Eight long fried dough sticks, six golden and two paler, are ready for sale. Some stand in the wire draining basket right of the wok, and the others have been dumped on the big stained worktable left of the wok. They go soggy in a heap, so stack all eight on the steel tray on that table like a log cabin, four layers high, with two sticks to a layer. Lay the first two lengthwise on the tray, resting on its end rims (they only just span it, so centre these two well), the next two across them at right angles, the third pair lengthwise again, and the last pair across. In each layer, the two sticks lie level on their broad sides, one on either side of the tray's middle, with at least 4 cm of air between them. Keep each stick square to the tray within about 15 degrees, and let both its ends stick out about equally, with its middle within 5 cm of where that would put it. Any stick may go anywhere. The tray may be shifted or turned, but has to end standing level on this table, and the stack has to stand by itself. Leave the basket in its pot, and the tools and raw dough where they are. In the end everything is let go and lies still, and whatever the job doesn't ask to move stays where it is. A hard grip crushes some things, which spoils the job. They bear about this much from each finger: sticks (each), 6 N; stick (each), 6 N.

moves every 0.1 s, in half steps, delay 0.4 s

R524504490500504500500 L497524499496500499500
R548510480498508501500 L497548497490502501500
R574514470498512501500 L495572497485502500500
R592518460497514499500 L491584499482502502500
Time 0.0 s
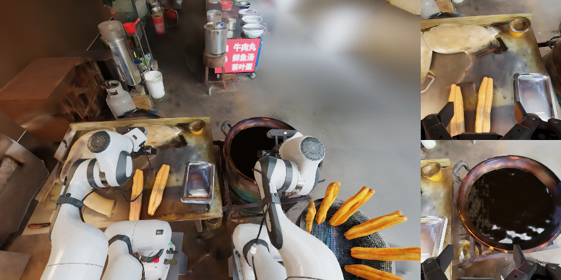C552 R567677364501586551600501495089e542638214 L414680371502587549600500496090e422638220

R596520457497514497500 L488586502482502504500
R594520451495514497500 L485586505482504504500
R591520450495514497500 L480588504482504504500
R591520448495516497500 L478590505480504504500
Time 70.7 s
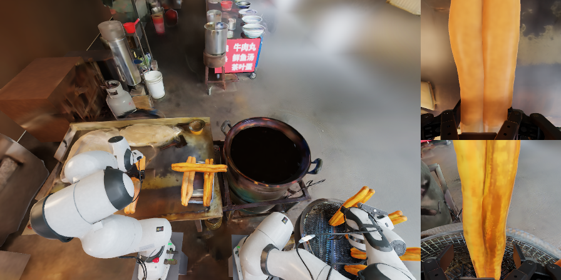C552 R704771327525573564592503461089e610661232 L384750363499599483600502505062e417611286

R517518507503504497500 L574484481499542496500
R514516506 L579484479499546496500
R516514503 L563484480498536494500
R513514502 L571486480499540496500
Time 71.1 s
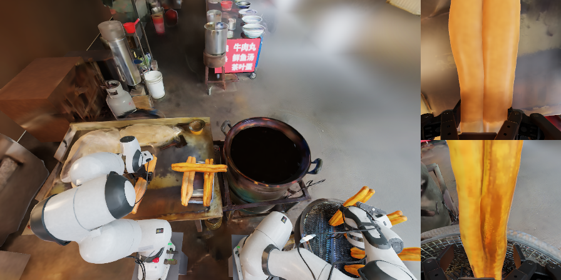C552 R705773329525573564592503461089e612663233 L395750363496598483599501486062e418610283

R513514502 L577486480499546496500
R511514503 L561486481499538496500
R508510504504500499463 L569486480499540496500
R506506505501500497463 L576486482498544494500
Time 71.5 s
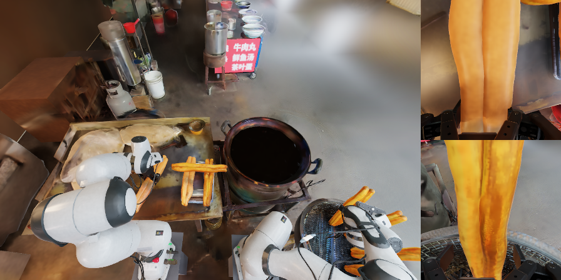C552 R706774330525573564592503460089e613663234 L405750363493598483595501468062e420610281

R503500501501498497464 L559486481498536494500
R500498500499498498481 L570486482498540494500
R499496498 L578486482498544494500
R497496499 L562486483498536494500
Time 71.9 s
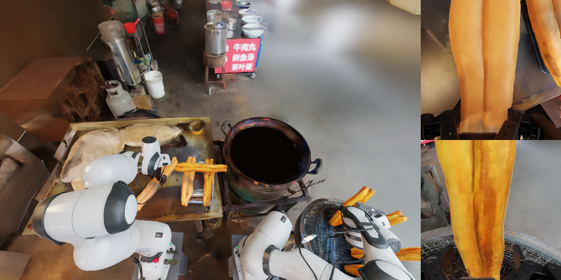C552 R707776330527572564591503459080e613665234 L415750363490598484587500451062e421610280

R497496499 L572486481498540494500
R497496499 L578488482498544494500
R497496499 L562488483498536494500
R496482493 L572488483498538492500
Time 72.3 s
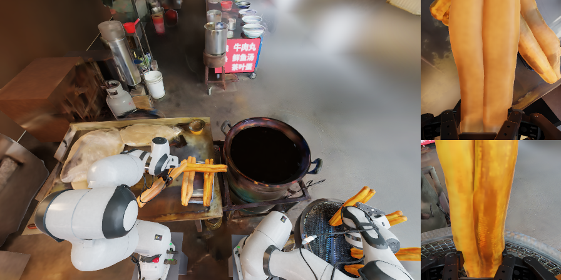C552 R708776330527571565591503459052e614667233 L425750363487598485576500435062e421610279

R494470487 L579488485498542492500
R493470485 L563488488498534492500
R485452478497498503500 L575490491498538492500
R474440472493498504500 L584490494496542493500
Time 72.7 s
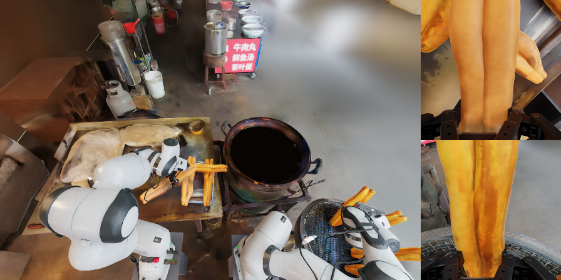C552 R708776330527571565591502459052e614666233 L435750362484598488562500421062e422610279

R471448474494498506500 L568492495495534491500
R458436473486496509500 L574494495495536491500
R448428475481496512500 L578498496493538492500
R449434478481498512500 L570500497493534492500
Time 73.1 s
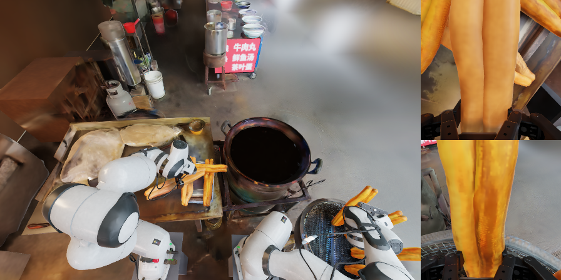C552 R709772329528570565591501459052e612665233 L445750361482598491546500411062e423610279

R445426478473498515500 L575504497492534494500
R440422477469498516500 L575508497492534494500
R438416476466498519500 L577510499492534494500
R437410474464498518500 L577524499492534494500
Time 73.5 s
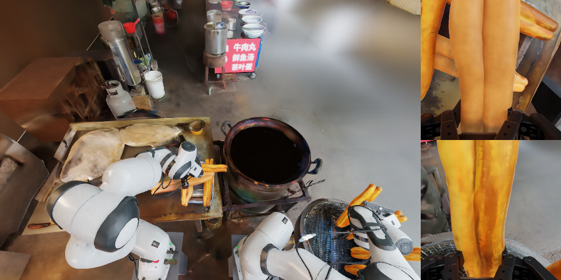C552 R708763327527573563593499462052e609657233 L454748361481598495528500404062e424610279

R436408470464498518500 L575536497492534494500
R438410469464500518500 L569548499490534495500
R447436471471504515500 L552542498491526497500
R454448473475506514500e444438547 L532550502493518498500
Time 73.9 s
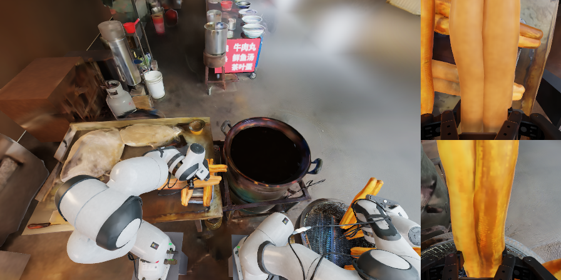C552 R704751327521581555594498467052e602643238 L464749361480598498512500401062e426610282

R459460477481506512500e455454537 L518554505493510498500
R465466482485506511500 L508554504496508499500
R469470482487506511500 L504550505496506499500
R474474483487506511500 L500542506
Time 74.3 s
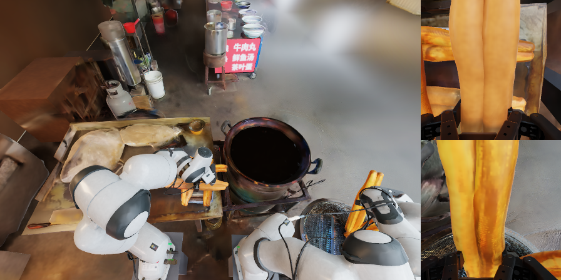C552 R699737325515589542596497472052e594630246 L473754360482598499498498400062e431611289

R479480488490506509500 L499534509
R484486490494508508500 L497528509
R487492492496508508500 L495524512
R487494492498510507500 L495522512
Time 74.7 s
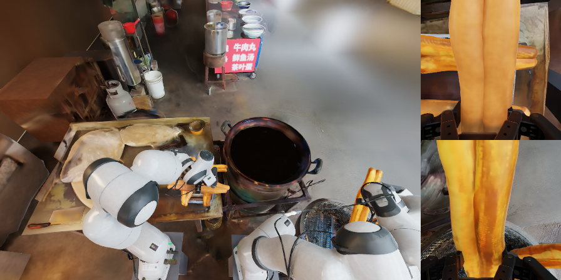C552 R695732323513593536596497474052e589626250 L475762359482598498494497400062e434612295

R487496492499510509500 L493522511
R487496492499510509500 L493522511
R489494493498508507500 L493518511
R494494495499504503500 L493512511
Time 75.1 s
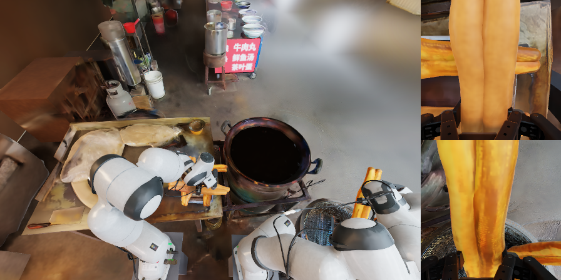C552 R695731323512594533597496474052e588624251 L475766359482598497493496400062e436613299

R497494499 L495506510
L495504510
L493502511
L493502511
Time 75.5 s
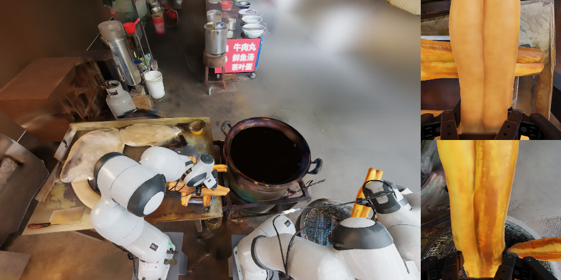C552 R693731322510594533596499471052e587624252 L475768359482598497493496400062e437614301

R498504501 L494502508
R498504501 L495504506
R498504501 L499502503
R499504503
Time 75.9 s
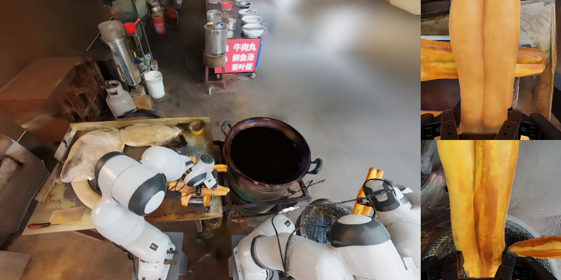C552 R693730322511594532596499471052e586623253 L475768359482598497494496400062e438614302

R499504503
hold
hold
hold
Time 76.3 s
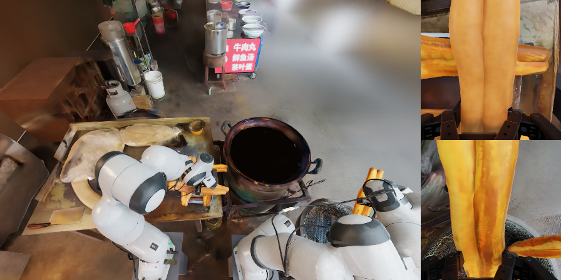C552 R693730322510594532596499471052e586623253 L474769360482598497494496400062e438614302

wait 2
R480500515496500501500 L500500500500500500528
R458498528492498502500 L500500500500500500528
R435498540487498504500 L500500500500500500527
R418496541482500504500 L500500500500500500515
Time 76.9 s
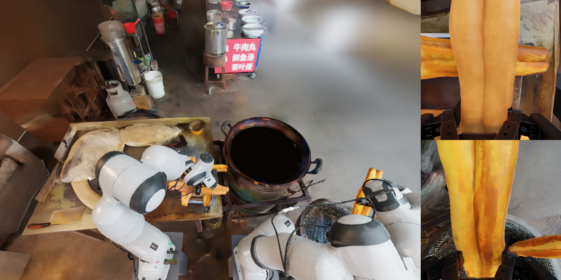C552 R693730322510594532596500471052e586623253 L474769360482598497494496400062e438614302

R416498533478500503500
R414500525473502502500 L499484498
R414504521470502503500 L499468498
R414504519470502503500 L499452498
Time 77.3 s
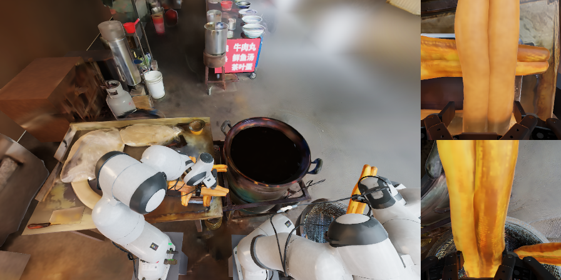C552 R687730328508594532596501473052e585622254 L474769361482598497494496400089e438614302

R434506510473502502500e452476555 L496450495
R436506510475502502500e462482537 L495430491
R433508515478502503500 L495414485
R426504519478500503500 L496400482
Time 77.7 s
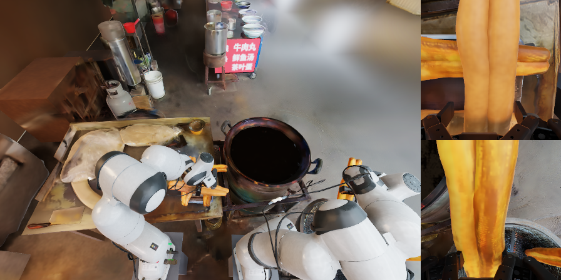C552 R674729336506597525597501475052e578617262 L475768361483598497493496400090e437614302

R441504512480500502500 L500412479
R439502513479500500500 L483414480497494497500
R437502514479498500500 L467418481497492497500
R426502519479498500500 L453418484496488495500
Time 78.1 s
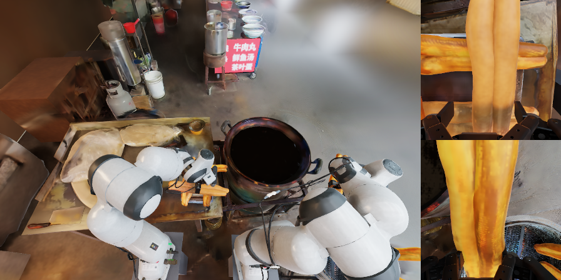C552 R663729341504599516597500475052e571614268 L474761363481598498492497400090e435613297

R439500513484498501500 L455430483496490495500
R435500514484498501500 L441442485498488492500
R433498513484498501500 L428454485498486492500
R423496516482498502500 L416460487497484490500
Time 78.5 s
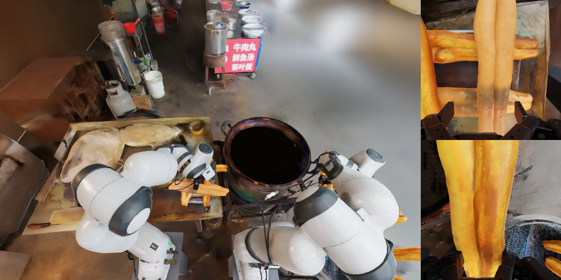C552 R652729347502600508597500476052e569613269 L471750365481598499494498400090e430611288

R437496512485498500500 L429468483497486490500
R435496512485498500500 L428472485497486490500
R430496512485498500500 L426476484498484492500
R419498515484498501500 L419478488498484492500
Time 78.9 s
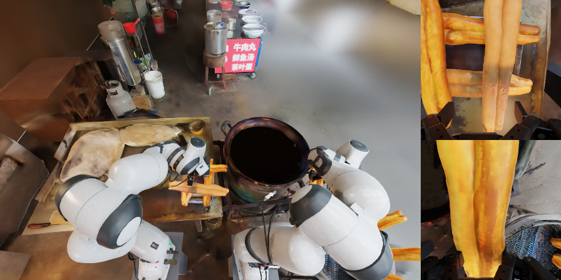C552 R641729352500600501597500478052e567613271 L462742367482598499498499400090e425610281

R431498514485498499500 L433480486498486492500
R429498514485498499500 L427482489499488492500
R426498513485498499500 L424482491500486494500
R418498513483498499500 L414484494500486494500
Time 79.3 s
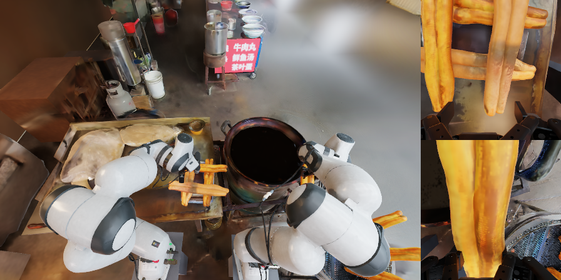C552 R631729356498600495598500479052e566612272 L450740370484599498505499400090e422610277

R434498510485498499500 L428486491501488496500
R430500512485498500500 L425486494503490495500
R426502513485500500500 L423486495503488495500
R417502516484500501500 L416486499503488495500
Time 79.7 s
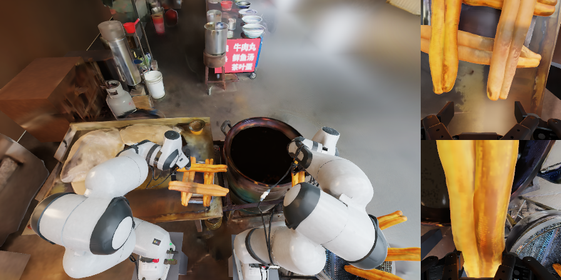C552 R619729361498599489598500480052e565612274 L439738372487599497512498401090e420610275

R428502512485500500500 L430486499503490497500
R427504515485500500500 L430486505505490496500
R425506515485502500500 L428484510505488496500
R417506516484502501500 L419484515505488494500
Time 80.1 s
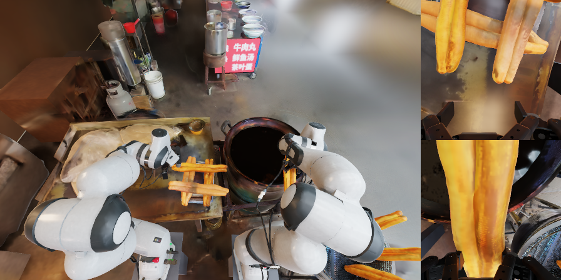C552 R608729364498599484598500483052e564612276 L426738373490599496519498402090e418611274

R431504514485502500500 L430486512503490495500
R431504515485502499500 L427488515503490497500
R428502517485502499500 L426492517503488497500
R419502517485500499500 L417494522503488497500
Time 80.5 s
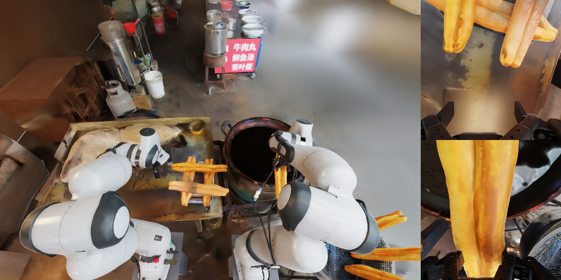C552 R596729367497598480599500484052e563611278 L415737375491600496525499403090e417611273

R433502515485500499500 L431498520501490497500
R431502514487500498500 L427500521499490498500
R428502512487502498500 L424500524499488496500
R420502513487502498500 L417500529499486496500
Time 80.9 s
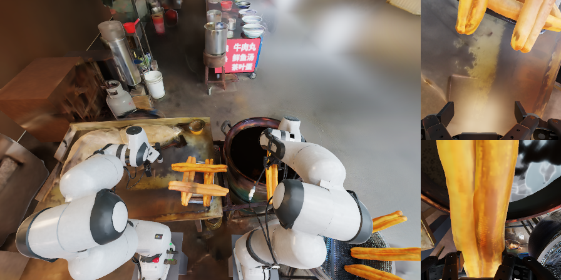C552 R583730370495597476599501485052e561611281 L403735377494600498531500405090e416611273

R434502510487502498500 L433500526501488496500
R430502510486502496500 L434500525500488494500
R427504508486502496500 L437500526501488491500
R417504510486502496500 L432500530501486491500
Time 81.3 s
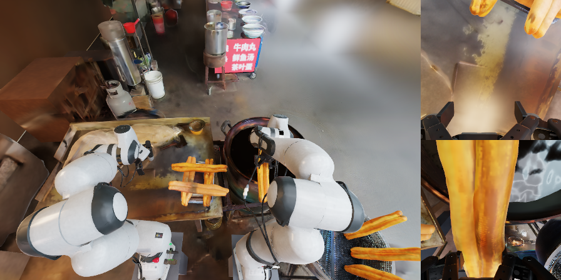C552 R571731372495596472599501487052e558611285 L390734379495600499536501407090e415611276

R433504507489500497500 L443500526501488491500
R431504507489500497500 L452500526501488491500
R427504507491502497500 L462502527501488491500
R418504505488502495500 L462500527501488491500
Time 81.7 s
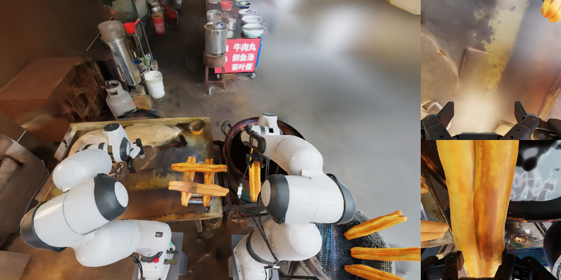C552 R559731373495595468599502488052e555611288 L378734381495600499541501409090e414611281

R432504503490502495500 L472500524501492491500
R428504504490500495500 L487502519501494491500
R426506505490500495500 L502502514501496491500
R416506506489502497500 L514502510501496491500
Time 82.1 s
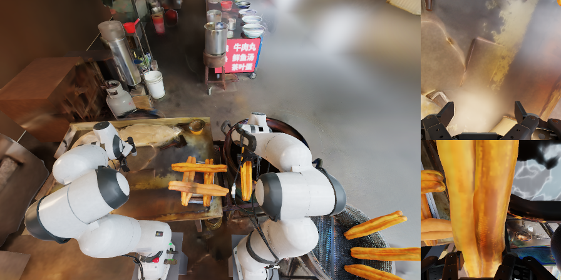C552 R547732375494594466599502489052e551612292 L368733383496600499546501411090e413611287

R432504505490502495500 L518500509501498491500
R430506505490502495500 L518500509501498491500
R427508507490500495500 L518500509501498491500
R416508506490500495500 L514500506500498494500
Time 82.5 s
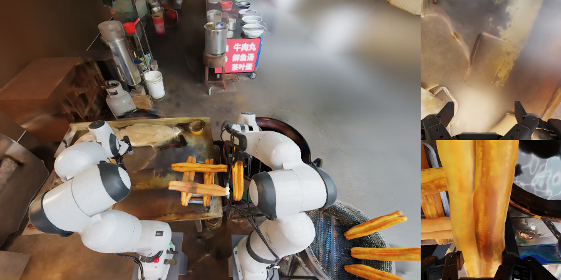C552 R535733375495593464600502491052e548612295 L363734385496600499547501412090e413611290

R430506505490500495500 L509500503
R428512506490500495500 L507500502
R427516507490502495500 L506500500
R418520507490502495500 L506498500
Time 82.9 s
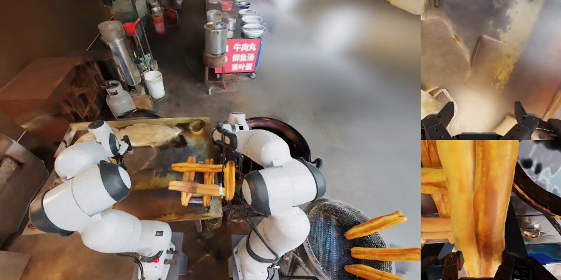C552 R523734375495592461600502492052e543613298 L364734386498600500548501412090e413611291

R435518506492502494500
R437530507492500494500e460524544
R437542507492500494500e459528549
R431552507490502495500
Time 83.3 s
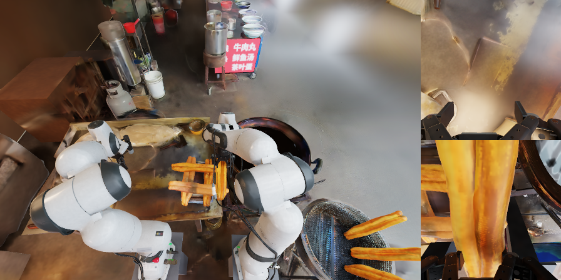C552 R511736376495591459600503493052e538615302 L365734386500600500548500412090e413611291

R449546510492504496500
R469556514494504495500
R486560515496504495500
R493560513499504496500
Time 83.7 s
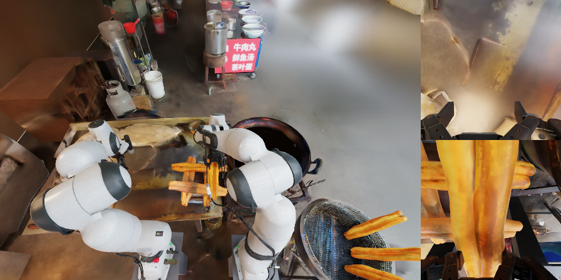C552 R500740376496590456600502495052e533618306 L365734386500600500548500412090e413611291

R495554510
R497546509
R499536509
R501530508
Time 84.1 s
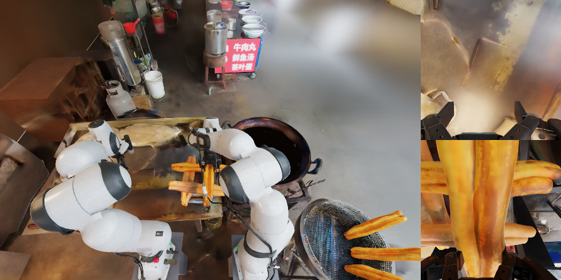C552 R494748376497589454600501495052e528621311 L365734386500600499548500412090e413611291

R502526508
R502526508
R504526507
R504528505
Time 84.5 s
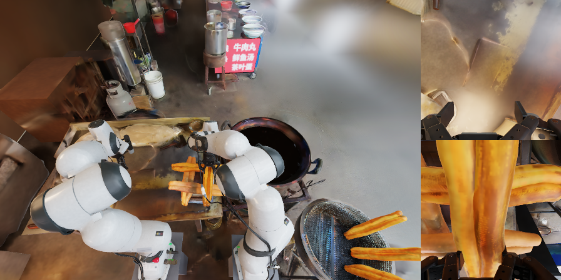C552 R493754376497589454600500494052e525624314 L365734386500600499548500412090e413611291

R504524505
R504518505
R504512505
R504508505
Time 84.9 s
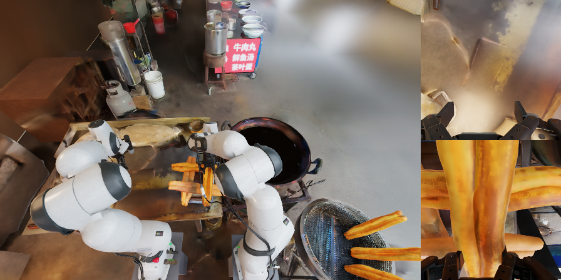C552 R493757376497589454600500493052e525625315 L365734386500600499548500412090e413611291

R504508505
R504508505
R504506505
R503504503
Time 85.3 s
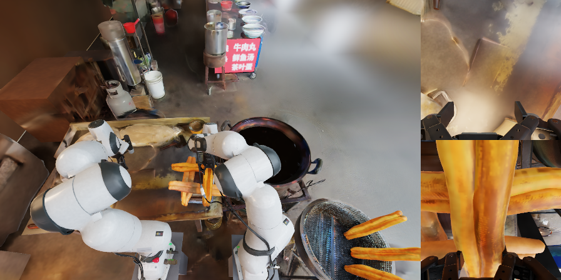C552 R493758376497589454600500493052e524625316 L365734386500600500548500412090e413611291

hold
hold
hold
hold
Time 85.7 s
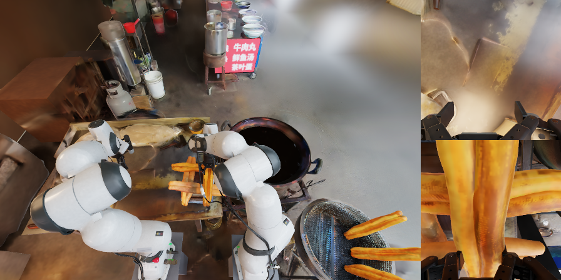C552 R493759377497589454600500494052e524626317 L365734386500600500548500413090e413611291

hold
hold
hold
hold
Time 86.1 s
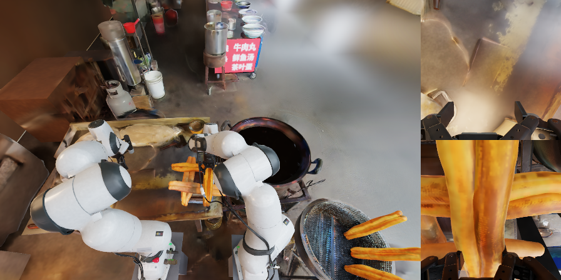C552 R493759377497589454600500493052e524626317 L365734386500600500548500413090e413611291

hold
hold
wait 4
R499498498500500500537
R499498498500500500537
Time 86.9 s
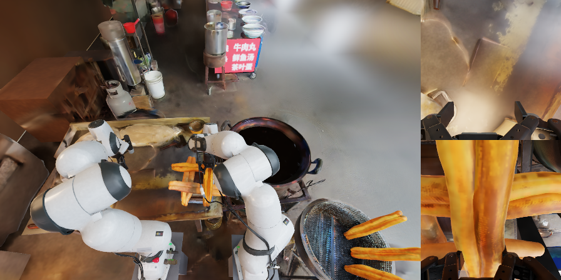C552 R493759377497589454600500494052e523626317 L365734386500600500548500413090e413611291

R499498498500500500536
R499498498500500500523
R501498497500500500510
hold
hold
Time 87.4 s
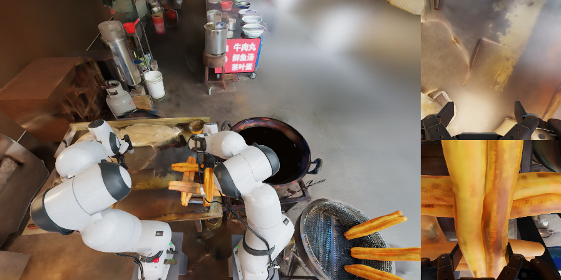C552 R493759377497589454600500494073e523626317 L365733386500600500548500413090e413611291

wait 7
R501474497
R499450498
R512416498500502500500
R523390501503504497500
R552400500506508494500
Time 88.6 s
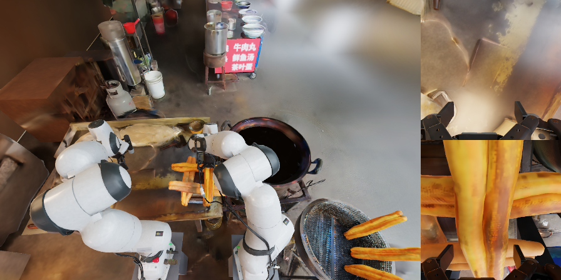C552 R493759377497589454600500494089e524626316 L365733386500600500548500412090e413611291

R577420499510510491500
R596446491511510488500
R582472487509508489500
R583484484509510489500
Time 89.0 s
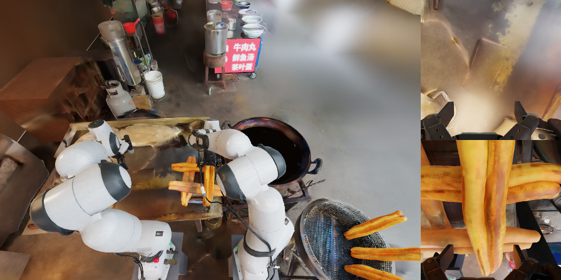C552 R494749377494588453600502493089e527622313 L365733386500600500548500413090e413611291

R589492489511512488500
R601494493513512488500
R584494499513510489500
R586494500515512489500
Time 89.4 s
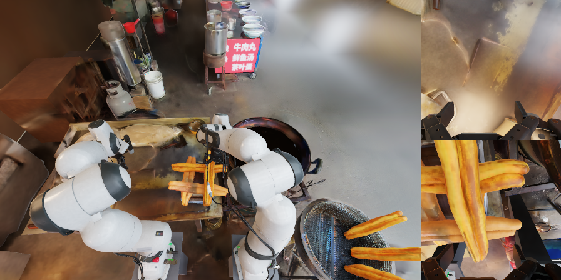C552 R504739376493590456599502488089e535617305 L365733386500600500548500412090e413611291

R590494499515512489500
R600494498517512488500
R584496499515510489500
R585494498515512489500
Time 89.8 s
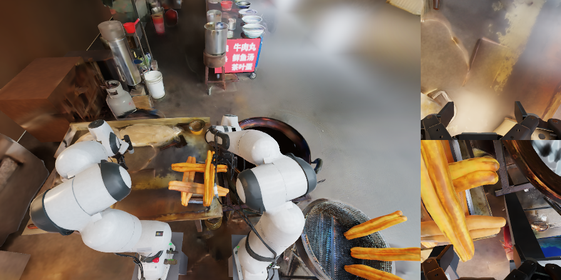C552 R516738373493591459599500483089e541614300 L365733386500600500548500412090e413611291

R590494499515512489500
R601494500517514488500
R583496503515512489500
R587494502515512489500
